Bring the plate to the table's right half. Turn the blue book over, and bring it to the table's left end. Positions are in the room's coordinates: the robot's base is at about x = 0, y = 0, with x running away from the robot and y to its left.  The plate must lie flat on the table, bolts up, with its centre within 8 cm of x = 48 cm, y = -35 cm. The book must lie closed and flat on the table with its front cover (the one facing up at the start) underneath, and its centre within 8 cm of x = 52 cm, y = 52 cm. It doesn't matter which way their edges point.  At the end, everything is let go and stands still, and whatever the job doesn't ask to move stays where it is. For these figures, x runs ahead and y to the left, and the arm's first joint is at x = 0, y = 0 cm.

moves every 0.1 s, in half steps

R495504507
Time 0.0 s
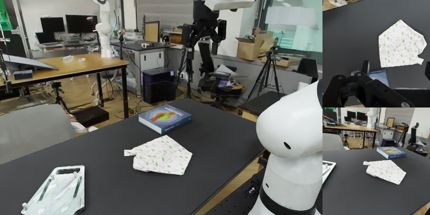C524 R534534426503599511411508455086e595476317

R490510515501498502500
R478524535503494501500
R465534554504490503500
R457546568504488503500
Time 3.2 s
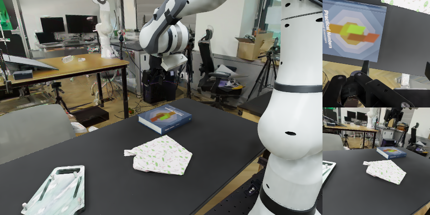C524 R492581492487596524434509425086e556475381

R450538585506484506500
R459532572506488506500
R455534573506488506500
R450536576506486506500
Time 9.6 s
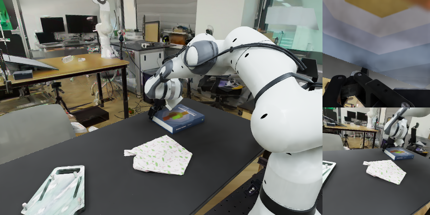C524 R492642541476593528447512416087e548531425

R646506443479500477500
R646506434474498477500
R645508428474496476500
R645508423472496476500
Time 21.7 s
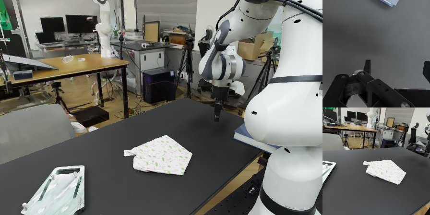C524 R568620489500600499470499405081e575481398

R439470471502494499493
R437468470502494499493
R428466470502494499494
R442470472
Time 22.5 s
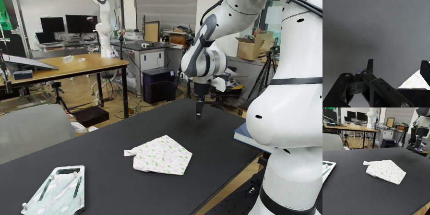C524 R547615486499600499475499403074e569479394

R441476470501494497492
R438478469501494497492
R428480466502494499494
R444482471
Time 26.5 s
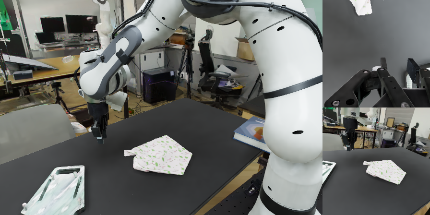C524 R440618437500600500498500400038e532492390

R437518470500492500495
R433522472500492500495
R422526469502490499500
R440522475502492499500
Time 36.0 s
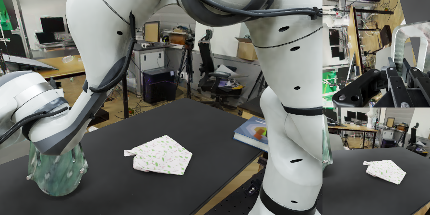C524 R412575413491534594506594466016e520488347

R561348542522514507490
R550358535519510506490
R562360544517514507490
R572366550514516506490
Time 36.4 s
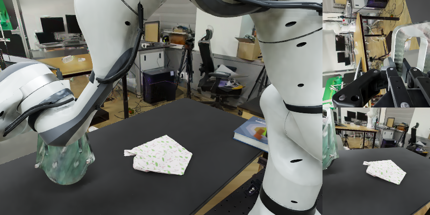C524 R418569418496531595504595469016e523485347

R562376540512514505490
R570376547512514505490
R557384535509512504490
R568388543509514504490
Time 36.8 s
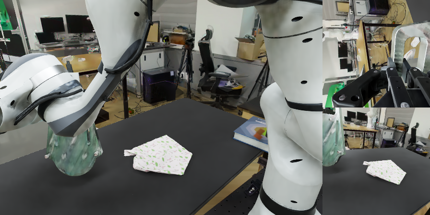C524 R424565423500530595503595470016e526483348

R580390553509518504490
R594392561509522504490
R582396552509518504490
R585400550509520504490
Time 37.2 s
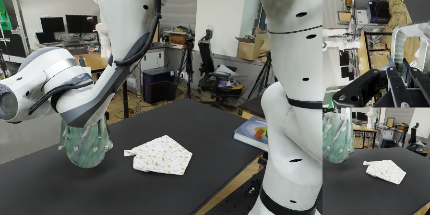C524 R433563431507529595501596471016e530480351

R587404549509520504490
R594406554509522504490
R582408545507518505490
R586408547507520505490
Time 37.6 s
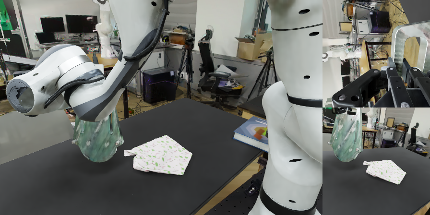C524 R443562438514529595499596471016e533478353

R590406550507520505490
R596406553509522504490
R582408545508520503490
R587408545508520503490
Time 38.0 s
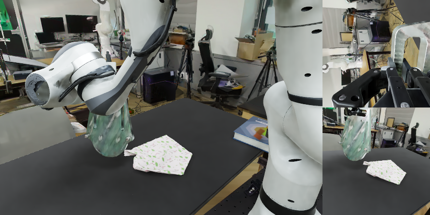C524 R453562446521529593497596471016e536477355

R589410544508522503490
R596410549509524504490
R582410540507520505490
R587410540506520503490
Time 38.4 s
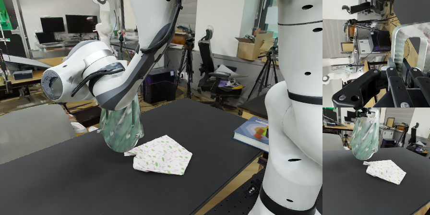C524 R464562453528528592495596472016e538475357

R591410540506522503490
R598410543508522503490
R584412535508520503490
R588412537508520503490
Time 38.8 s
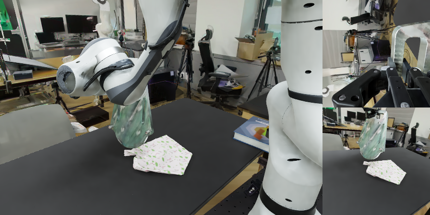C524 R474562459536529589493596472016e541474359

R590412538508522503490
R597412542508524503490
R584410535508520503490
R587412536508520503490
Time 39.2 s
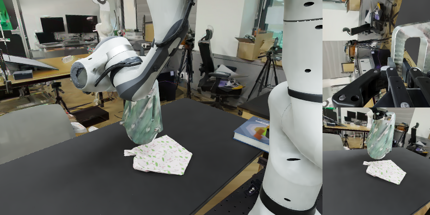C524 R485562465543529586490596473016e544473361

R588412535508522503490
R597412537510522502490
R582414531510520502490
R587414531510520502490
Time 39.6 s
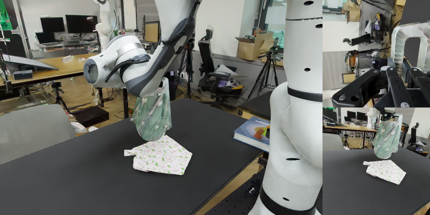C524 R495562470549529582488596473016e546473362

R589412532510520502490
R597412537510522502490
R582412531509518500490
R585412532509520500490
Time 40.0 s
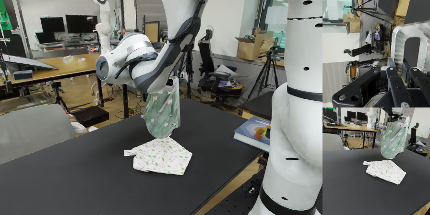C524 R507562475555529578486596475016e548472364

R588412533509520500490
R594414536509520500490
R579414530509518500490
R582420531509518500490
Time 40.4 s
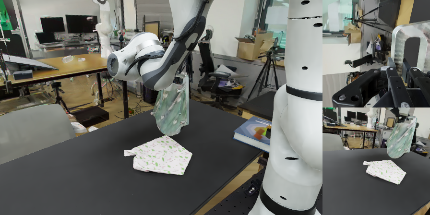C524 R519561481562529573484596476016e550472366

R583428533509518500490
R588432537509518500490
R571432532509514500490
R571442535507514501490
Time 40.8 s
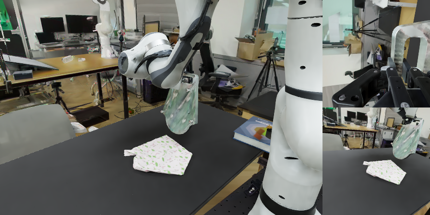C524 R531562485568529567482596477016e551472368

R571452540507514501490
R578460545507516501490
R564456541509514500490
R564462543507512501490
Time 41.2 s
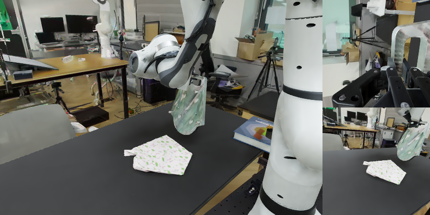C524 R540566488571531563479595477016e552472370

R563466546505512504490
R568472552503512505490
R556462545505510504490
R557466549502510508490
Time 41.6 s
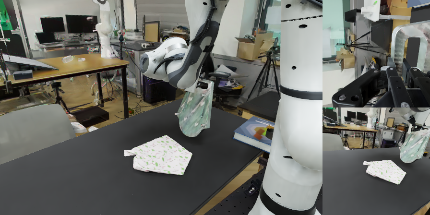C524 R551572493573536558474593475016e551473374

R555474552498508513490
R559482560495508516490
R548470552495506512490
R547474554493506513490
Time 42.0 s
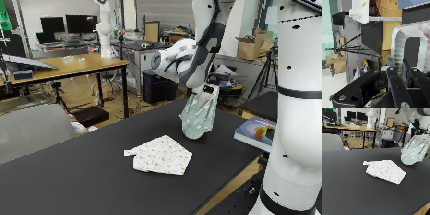C524 R558578497571544555466590472016e552474376

R544482558488504515490
R547492563486502521490
R538480559490502515490
R541484560489502517490
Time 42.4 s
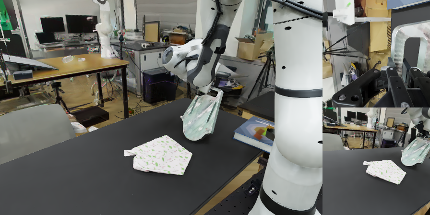C524 R565585502566555551457584466016e553475380

R542498559487502518490
R547514563483502523490
R535504554489502517490
R535512554487500518490
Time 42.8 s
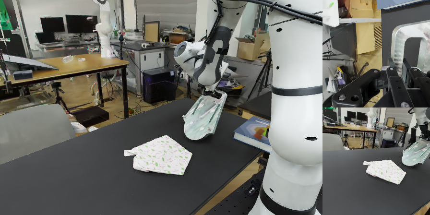C524 R572591507559567545447574459016e554478386

R535522554486500521490
R539530556483500523490
R542542557480500526490
R542548557479500529490
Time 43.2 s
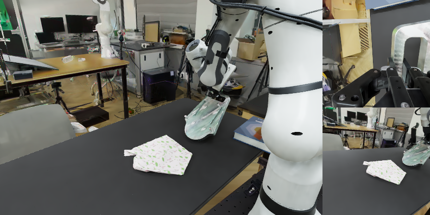C524 R578598511552577538439564454016e556481392

R536548556480498526490
R533554553479498529490
R528558553479496529490
R523554549479496529490
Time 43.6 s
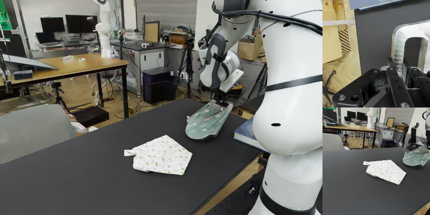C524 R585609516540587528430549448016e561486402

R520560546480496531490
R516564543480496531490
R514560540479498529490
R511562537477498530490
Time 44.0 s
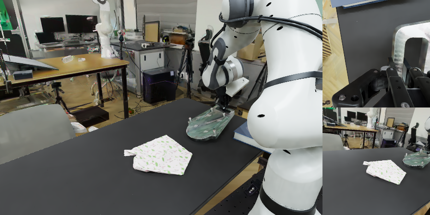C524 R590623520525595518424531443016e570495412

R505560536477498530490
R500548534483498527490
R496538531484498525490
R494528528487498523490
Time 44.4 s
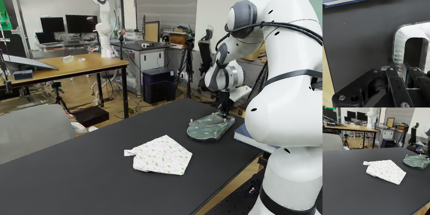C524 R592635521514599508421516441016e577503419

R492516527488498520490
R491508525491498518490
R490502523492498515490
R492498523494498514490
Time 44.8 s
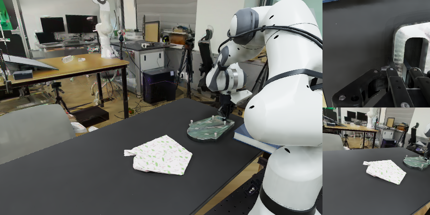C524 R592640522508600503421508440016e580509422

R491492521496498514490
R492490520496498514490
R492490520496500514490
R492488520497500511490
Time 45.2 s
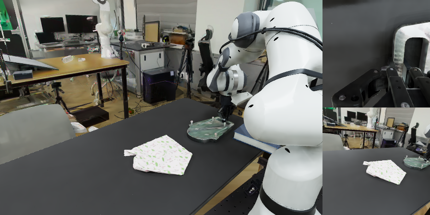C524 R592643522505600501421504439016e582512423

R492486520497500511490
R492484520498500510490
R493484517498500510490
R493484517498500510490
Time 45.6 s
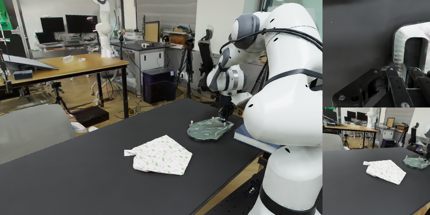C524 R592643523504600500421504439016e582513424

R492484515498500510490
R492484515498500510490
R494484514498500510490
R494484514500500509490
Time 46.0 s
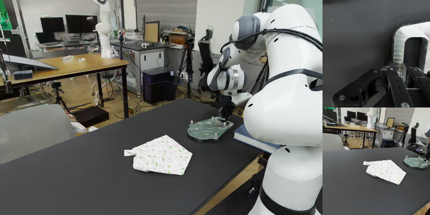C524 R592643524502600499421501439016e583513424

R495484512
R497486506
R496486502
R497488499
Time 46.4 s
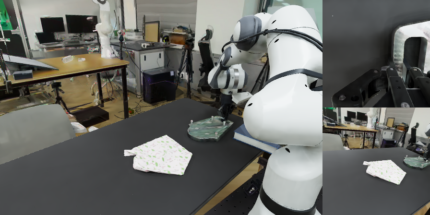C524 R591643525500600500421500439016e584514424

R499490498
R500492496
R500492496
R500494496
R500494496
R500496496
R501500497
R501504497
R501506497
R500508500
R500504500499500498514
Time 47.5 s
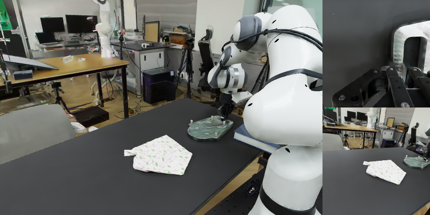C524 R591642525499600500421500439016e584514424

R500498500499500498510
R500478500499500498515
R499464494497500499509
R499446485497504504510
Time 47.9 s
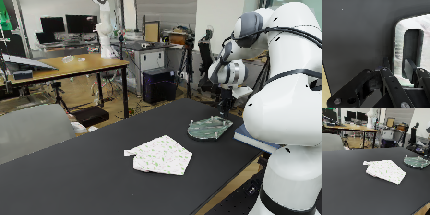C524 R591636528500600502421501439031e584512423

R497432481497506506505
R501420472495512516515
R505412463495516525510
R525428444497520533517
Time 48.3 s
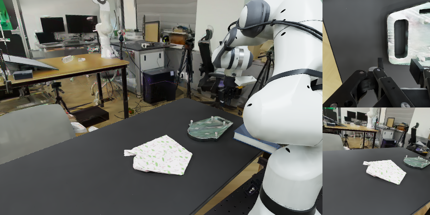C524 R591619529493600502417495444047e585504419

R543450427497522538508
R555484412497520538514
R560508405498520535507
R551524412497518529506
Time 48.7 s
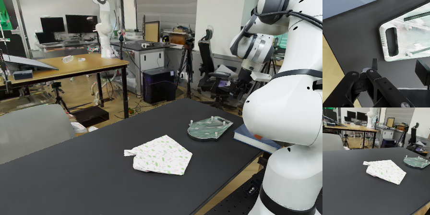C524 R601607520471596506414477455062e595495409

R546528412497518529507
R545524413498518530506
R541522419499516528505
R549520417499518528506
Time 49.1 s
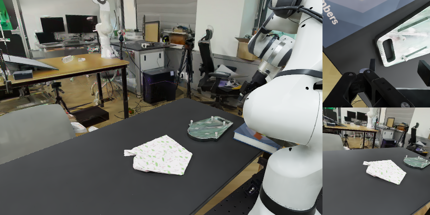C524 R609606510457590511414464463069e602491403

R551518417498518530507
R545520422497516529505
R548518420497518529506
R550520419498520530506
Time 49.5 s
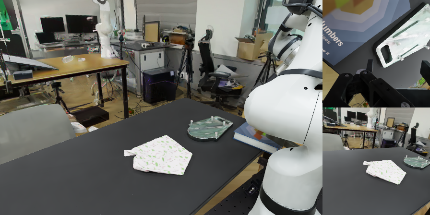C524 R618604500445582516418450471079e608489398

R545520427499518528506
R550524424498520530500
R551528421499522532500
R541532433497518529500
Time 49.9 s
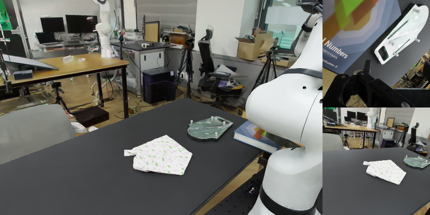C524 R626602491434572523425438479081e614489392

R547544430498520530505
R549554431498522535505
R537558446497518529500
R542568446496520531500
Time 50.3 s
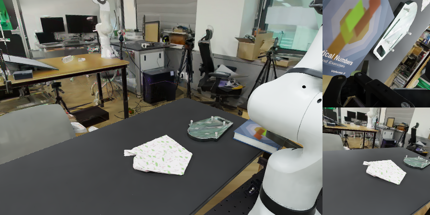C524 R634602482427560532433427485086e620491388

R545574444496522536500
R534568457495516530500
R545572452496518531500
R551574451496522536500
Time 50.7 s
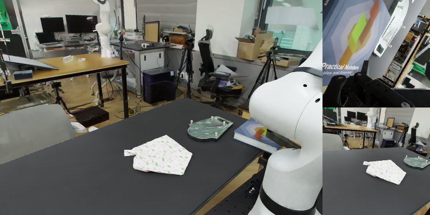C524 R640606475422548539444417490086e627495386

R541568462497518529500
R545574456497520533500
R547578452497522538500
R545594453497524545500
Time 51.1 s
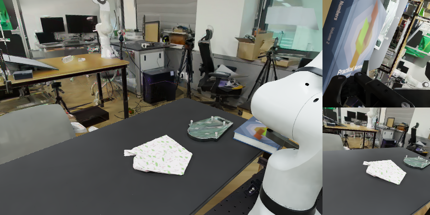C524 R647609469420534549458410494086e635502383

R542610455497526549500
R531626468497526549500
R518630479495524546500
R507622487494520540500
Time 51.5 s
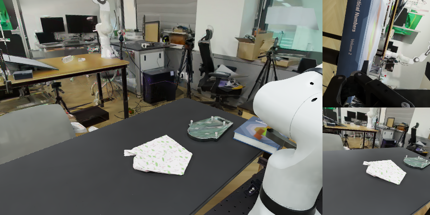C524 R653619464422516561477403496086e644515380

R501608493493514533500
R497592495491510530500
R497582495491508525500
R496574493490506523500
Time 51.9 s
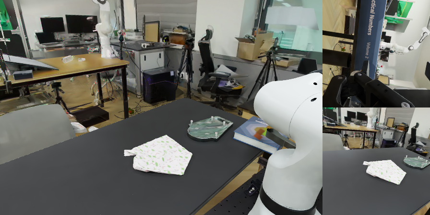C524 R654627464425507566487401496086e649525379

R494570492491506521500
R491566491490504519500
R490566489490504519500
R488566490490504519500
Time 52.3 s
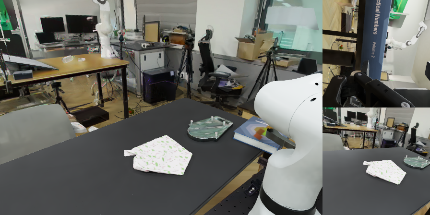C524 R655629464427503568492400495086e650529378

R488566490490504519500
R486562491491504516500
R484558491490502515500
R482552491490500515500
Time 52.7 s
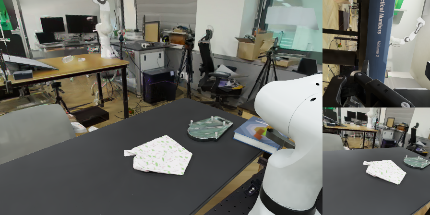C524 R656631464428501570495400495086e651532378

R482550491490498512500
R482548491489498510500
R482550491489498510500
R484546491491498509500
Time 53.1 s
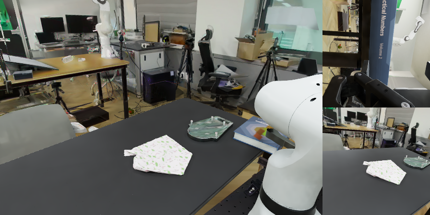C524 R655634463428499570498400497086e651534378

R487538493492498506500
R494524494
R500510496
hold
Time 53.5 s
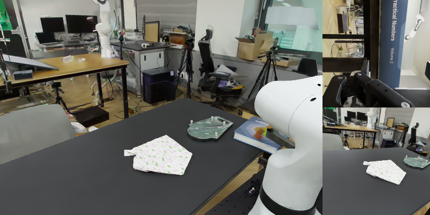C524 R654638463428498570501400499086e652538378

R501494497
R499494498
R496496497
R495496498
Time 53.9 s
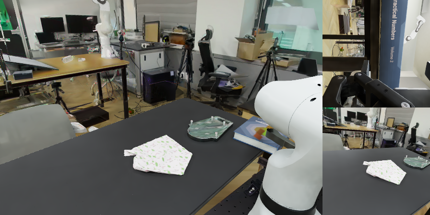C524 R654638463428499569501400500086e652538378

R496496500
R496496500
R496496500
R495496498
R495498498
hold
